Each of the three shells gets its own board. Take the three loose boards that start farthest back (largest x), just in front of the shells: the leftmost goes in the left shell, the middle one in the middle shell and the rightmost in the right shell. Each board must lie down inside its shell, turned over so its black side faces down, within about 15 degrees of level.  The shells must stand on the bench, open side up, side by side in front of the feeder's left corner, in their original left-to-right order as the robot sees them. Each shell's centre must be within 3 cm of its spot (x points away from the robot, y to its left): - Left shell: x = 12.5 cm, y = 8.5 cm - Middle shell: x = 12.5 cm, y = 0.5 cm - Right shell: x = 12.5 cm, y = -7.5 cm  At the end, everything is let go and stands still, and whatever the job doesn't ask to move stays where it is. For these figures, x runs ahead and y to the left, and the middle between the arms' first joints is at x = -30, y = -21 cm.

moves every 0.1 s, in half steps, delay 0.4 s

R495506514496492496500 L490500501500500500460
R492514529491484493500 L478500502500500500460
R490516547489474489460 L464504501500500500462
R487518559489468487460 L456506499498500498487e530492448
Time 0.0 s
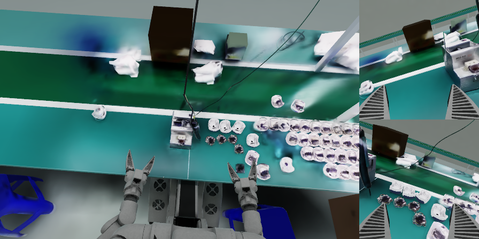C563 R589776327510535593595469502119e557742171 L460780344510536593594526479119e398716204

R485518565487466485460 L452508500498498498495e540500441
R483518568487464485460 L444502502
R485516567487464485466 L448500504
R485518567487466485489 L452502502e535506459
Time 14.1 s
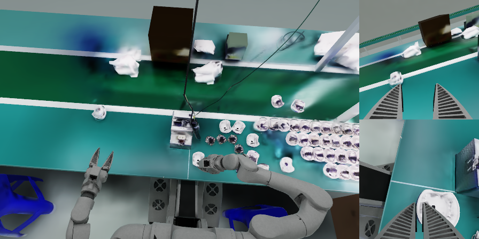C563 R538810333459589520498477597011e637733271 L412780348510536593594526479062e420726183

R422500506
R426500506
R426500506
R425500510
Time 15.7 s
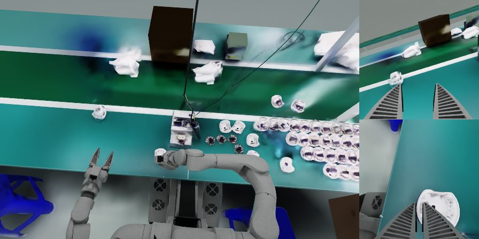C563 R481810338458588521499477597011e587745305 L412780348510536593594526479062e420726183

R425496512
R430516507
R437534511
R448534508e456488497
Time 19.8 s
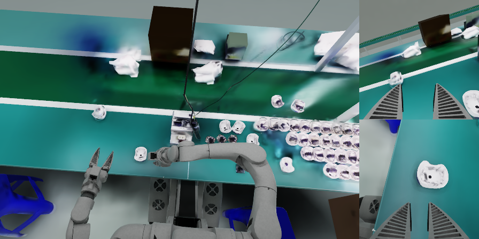C563 R477807341459589520498477597032e586728314 L412780348510536593594526479062e420726183

R571490515502498500500
R573492514
R573494514
R573496512
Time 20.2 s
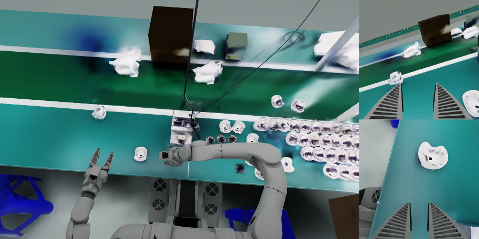C563 R492807342459589520497477597032e599723312 L412780348510536593594526479062e420726183

R573496510502500498500
R573494512
R571492513
R571494513502498500500e554496452
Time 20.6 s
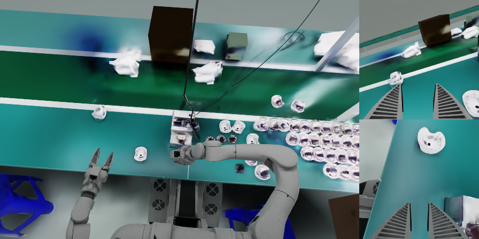C563 R506807343460589519496477597032e613717307 L412780348510536593594526479062e420726183

R571494513e552500448
R573498508
R573500510
R572496521502498498500
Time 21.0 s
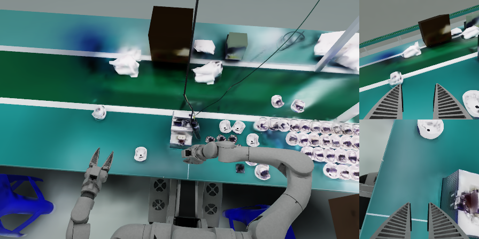C563 R520807345460590520495477597032e624714299 L412780348510536593594526479062e420726183

R572494523
R570494529
R571496531e523506458
R571498535e519510464
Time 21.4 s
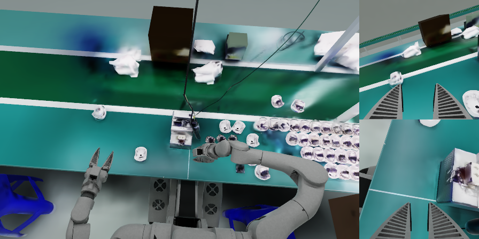C563 R534807346460590519494477597032e633713289 L412780348510536593594526479062e420726183

R571502531
R569500535500498498500
R567500537
R565498541
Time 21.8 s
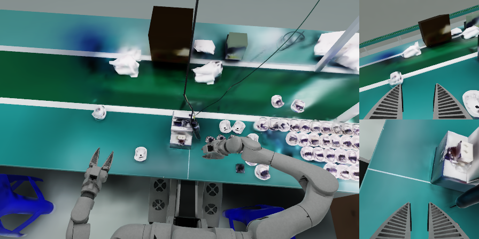C563 R548806351461590519493477597032e638712282 L412780348510536593594526479062e420726183

R566500543
R564500545
R562500547502498498500
R556500550
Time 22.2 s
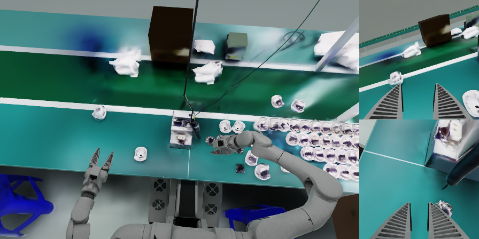C563 R560806358461590518492477597032e640713278 L412780348510536593594526479062e420726183

R552500550
R552502550500498496500
R552502552e480518530
R546500549e480520530
